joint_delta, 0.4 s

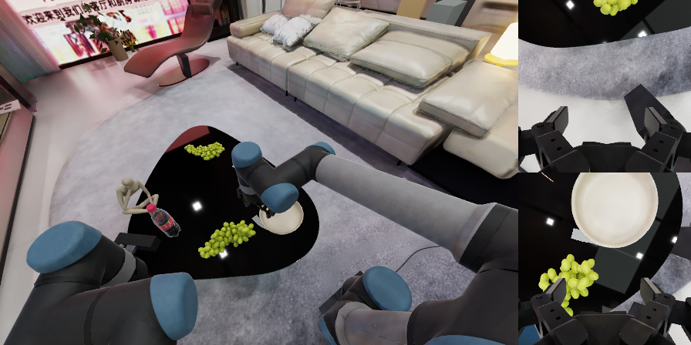R joints -177 -98 117 -109 -91 70, 404 -100 217, 0 -2 -100, -92 -39 1, 85. L joints -203 -116 116 -88 -89 18, 325 259 298, -3 2 -100, -65 -76 0, 85. Camera 68 51 855, 57 -30 -76, -55 -83 -9

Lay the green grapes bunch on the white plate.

R618663442398507791500
